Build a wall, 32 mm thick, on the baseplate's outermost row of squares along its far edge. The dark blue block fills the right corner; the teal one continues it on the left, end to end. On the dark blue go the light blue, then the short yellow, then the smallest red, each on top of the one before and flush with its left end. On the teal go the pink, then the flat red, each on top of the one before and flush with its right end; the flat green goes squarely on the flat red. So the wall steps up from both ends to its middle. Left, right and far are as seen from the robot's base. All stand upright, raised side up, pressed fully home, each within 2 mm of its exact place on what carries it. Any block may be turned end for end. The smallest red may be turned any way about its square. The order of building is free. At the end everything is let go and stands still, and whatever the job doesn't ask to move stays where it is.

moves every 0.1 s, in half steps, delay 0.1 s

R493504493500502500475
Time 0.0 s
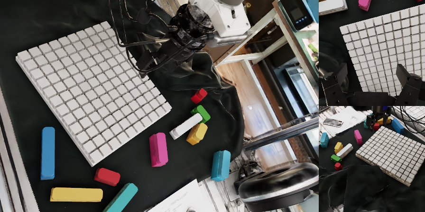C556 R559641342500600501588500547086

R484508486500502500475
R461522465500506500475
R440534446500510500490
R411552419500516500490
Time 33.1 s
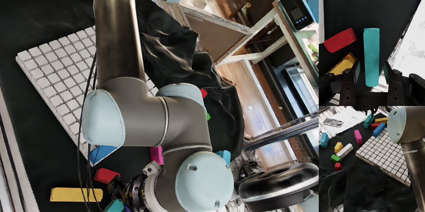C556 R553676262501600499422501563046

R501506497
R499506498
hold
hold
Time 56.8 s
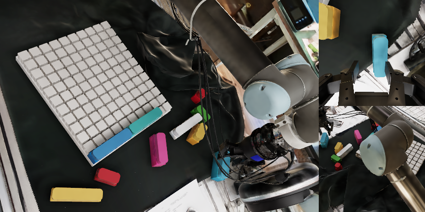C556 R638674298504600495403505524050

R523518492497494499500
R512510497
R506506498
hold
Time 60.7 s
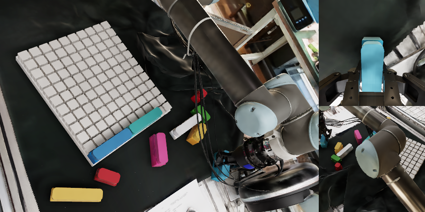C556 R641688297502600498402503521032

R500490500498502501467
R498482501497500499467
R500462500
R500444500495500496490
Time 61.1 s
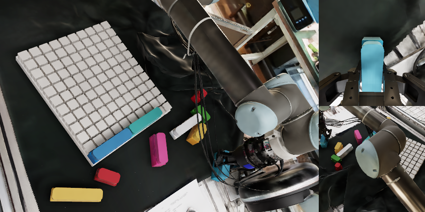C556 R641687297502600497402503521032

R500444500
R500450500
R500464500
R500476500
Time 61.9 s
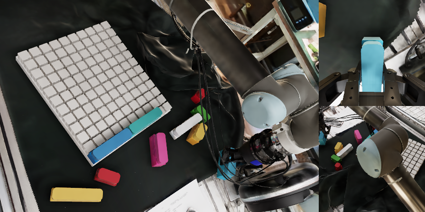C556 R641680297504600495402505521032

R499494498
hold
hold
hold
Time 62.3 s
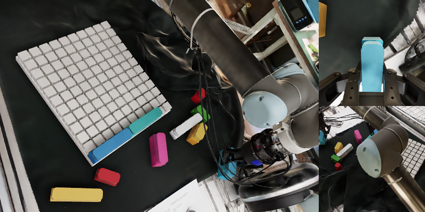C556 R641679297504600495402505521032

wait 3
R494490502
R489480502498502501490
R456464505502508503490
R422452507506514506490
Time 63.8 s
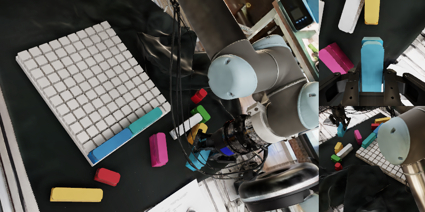C556 R601667300500600499411500546032

R273484519498542501490
R273488519498544501490
R283496517498542501490
R295500517498540501490
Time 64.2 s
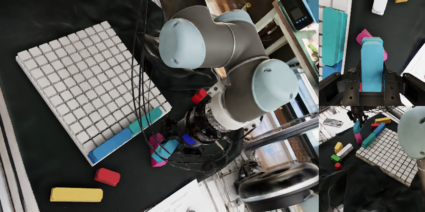C556 R573665302499600498421500561032

R322508514500534500490
R347512512500528500490
R388516510500522500490
R422518507500514500490
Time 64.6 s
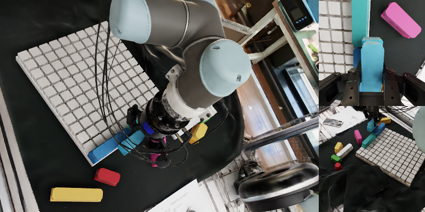C556 R552665303499600498430500572032

R453516504500510500490
R473514503
R487510501
R494506502
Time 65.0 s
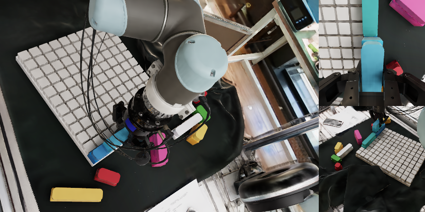C556 R547667304499600498433500574032

R496504500
hold
hold
hold
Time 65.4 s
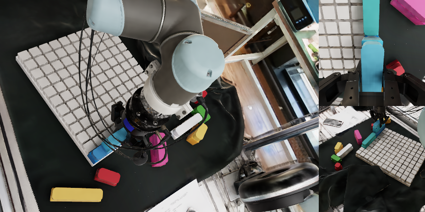C556 R546668304499600498434501575032

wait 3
R500502500
R500504500
R500506500
R500510500
R500514500
R500516500
R500518500
R500516500
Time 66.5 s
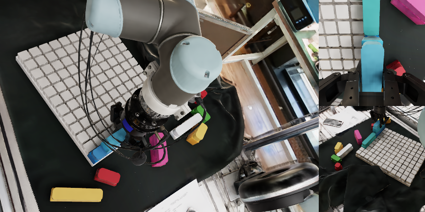C556 R546669304499600498434501575032

R500514500
R500512500
R500510500
R501508502
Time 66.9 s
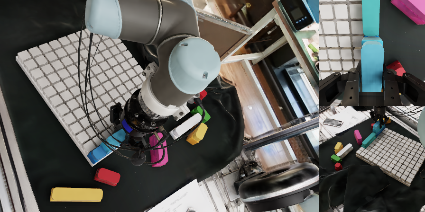C556 R546670304499600498434501575032

R501508502
R501508502
R500506500
R499506503
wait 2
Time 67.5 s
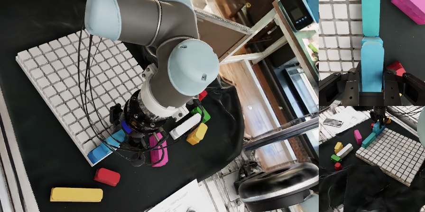C556 R546671304499600498433501575032

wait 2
R500504500
R500510500
R502514499
R501516497
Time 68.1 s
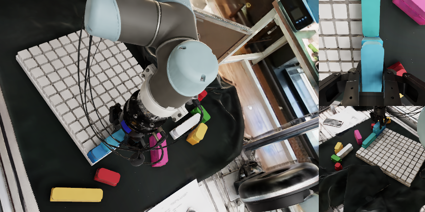C556 R546672304499600499433500575032

R501516497
R501512497
R501510497
R501508497
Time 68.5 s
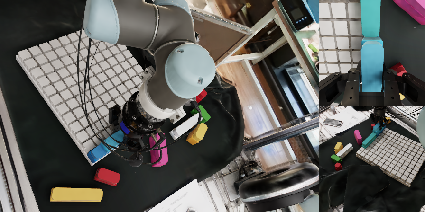C556 R546674304499600499433500575032

R501506497
R501506497
R499506498
R499504498
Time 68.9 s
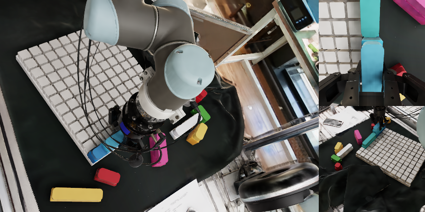C556 R546674304499600498433501575032

R499504498
R499504498
R499504498
R499504498
R499504498
R499504498
R499504498
R499504498
R499504498
R499504498
R499504498
R500502500498500501518
R500500500498500501518
R500500500498500501518
R499500498500500500518
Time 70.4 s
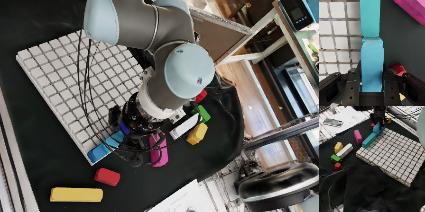C556 R546674304499600498433500575044

R501498497499500498512
R501496497
R501496497
R501496497
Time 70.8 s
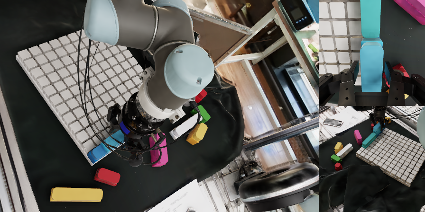C556 R546674304499600498433501575050

hold
hold
hold
hold
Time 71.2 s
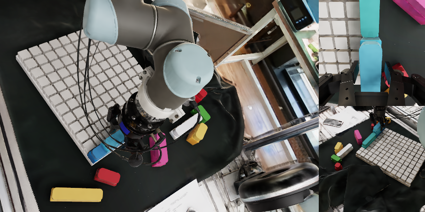C556 R546674304499600498433501575050

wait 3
R500490500
R500480500
R506448501501494502500
R512418500500490500500
R538400500501472502500
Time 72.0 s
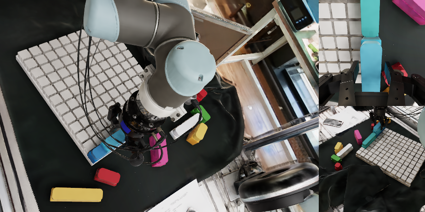C556 R547670304499600498433501574050

R559392500500454500500
R593418500500430500500
R619448500503410501500
R639498502503396501500
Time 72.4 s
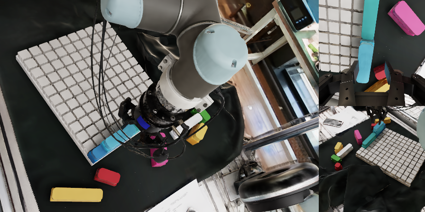C556 R554658304499600498419501558050

R653536502503386501500
R646570502503390501500
R637592503502398499500
R610596501502420499500
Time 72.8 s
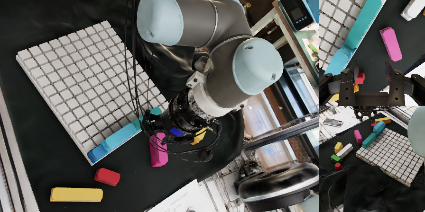C556 R572663304500600499401500516050

R585596500502438499500
R558582501502458499500
R536568501502474499500
R520546502502486499500
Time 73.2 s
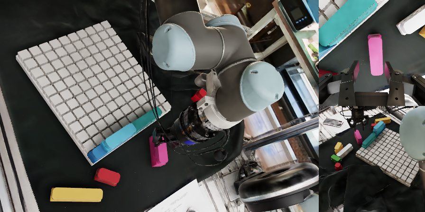C556 R582674304501600499400501490050

R510530501500492500500
R506518501
R503512501
R503508501
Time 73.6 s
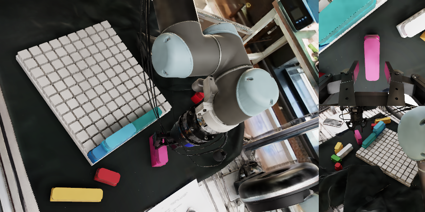C556 R583676304501600499401501488050

R502506499
R502504499
R500504500
hold
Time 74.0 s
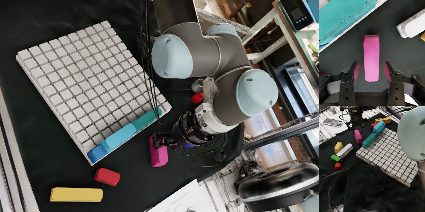C556 R583677304501600499401501488050

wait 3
R500512500
R500524500
R500546500
R500566500
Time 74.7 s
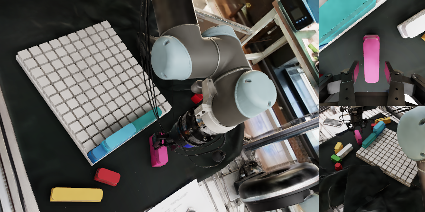C556 R583679304501600499401501488050

R500564500
R500556500
R500540500
R500526500
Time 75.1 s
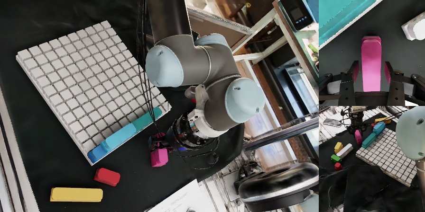C556 R583686304501600499401501487050

R500516500
R498510501
R498506501
R498502501
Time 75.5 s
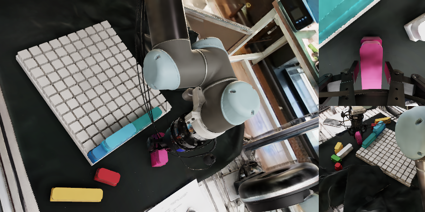C556 R583688304501600499401501487050

hold
hold
hold
hold
R500498500502500499460
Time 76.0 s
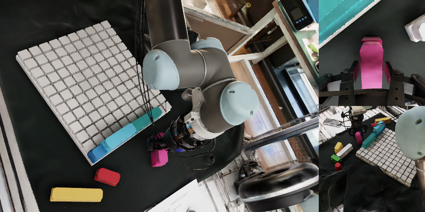C556 R583688304501600499401501488050

R500498500502500499460
R503498501500500500460
R502498499
R502500499500500500465
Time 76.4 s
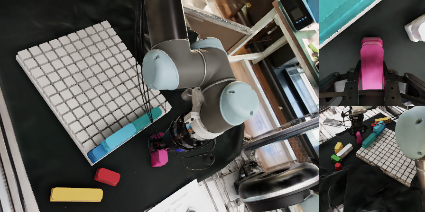C556 R583688304501600500401501488032

R502500499500500500468
R502490499500500500468
R501482502500500500468
R501464502
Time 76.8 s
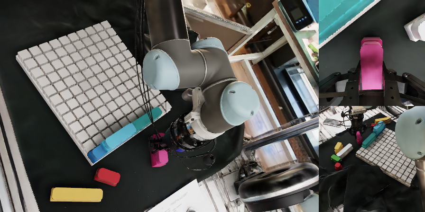C556 R583687304501600500401501488032

R501448502
R500446500
R500450500
R500464500
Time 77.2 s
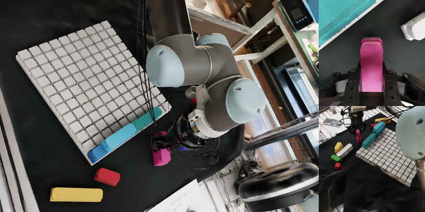C556 R583682304501600500401501488032

R500474500
R500482500
R500488500
R500492500
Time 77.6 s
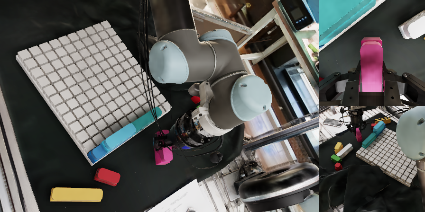C556 R583680304501600500401501488032

R500494500
R500494500
R498496501
hold
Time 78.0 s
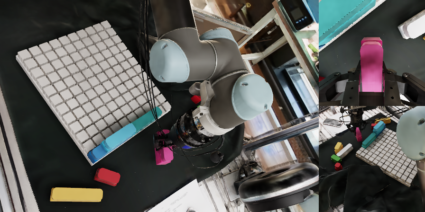C556 R583679304501600500401501488032

hold
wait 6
R500488500501502502490
R498476501501504502490
R486442511501522502490
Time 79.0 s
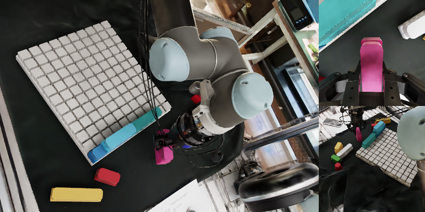C556 R583678304501600500401501489032

R476412522500540500490
R456388542500570500490
R438370556500596500490
R429384567500612500490
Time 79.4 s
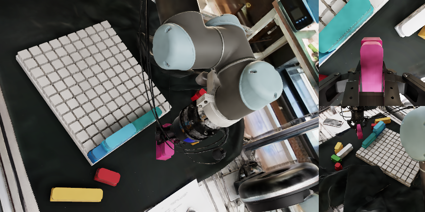C556 R579668307501600500400501508032

R421404574500620500490
R426448571500614500490
R430484566500606500490
R446526553500584500490
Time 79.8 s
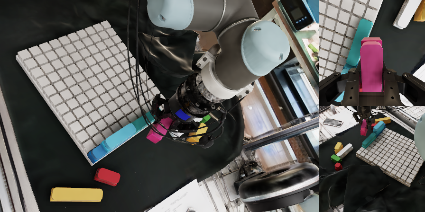C556 R570658316500600499416500554032

R461558539500564500490
R476562525500540500490
R486558516500524500490
R493540507500512500490
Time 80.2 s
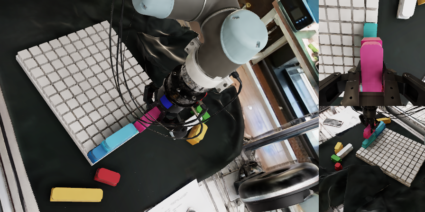C556 R565664320500600499432500573032

R496526505500506500490
R498514501
R498508501
hold
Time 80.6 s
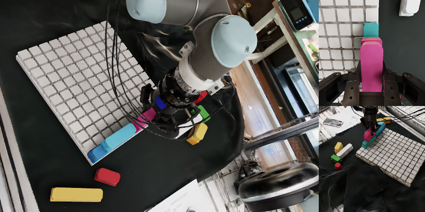C556 R565667320500600499433500575032

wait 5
R499500498
R498502497
R497504495
R497506495
R498510497
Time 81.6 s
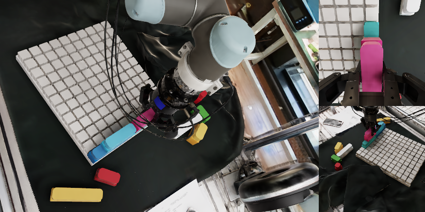C556 R564667320500600499434500575032

R499516498
R500520500
R498520501
R500518500
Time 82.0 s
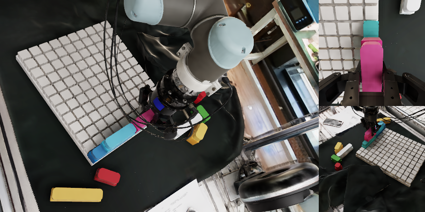C556 R564669320500600499434501575032

R500516500
R500514500
R500510500
R500510500
